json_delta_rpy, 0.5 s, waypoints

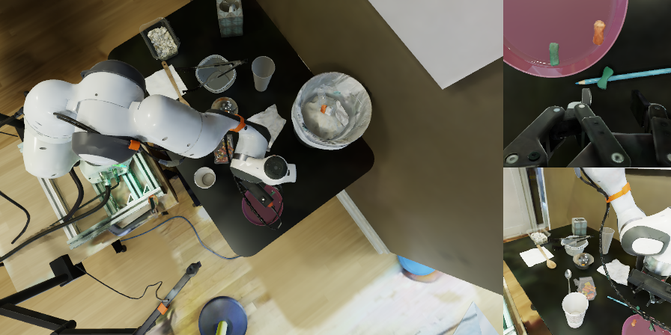R 499 -412 83, 1 -1 -100, -23 97 -1, 46. Camera 383 -440 1104, 8 10 -99, 86 -52 2

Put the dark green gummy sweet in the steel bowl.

{"arm": {"position": {"x": 5.3, "y": -3.1, "z": -7.6}, "rotation": {"roll": 0.3, "pitch": 0.7, "yaw": -1.0}, "grip": 0.51}}
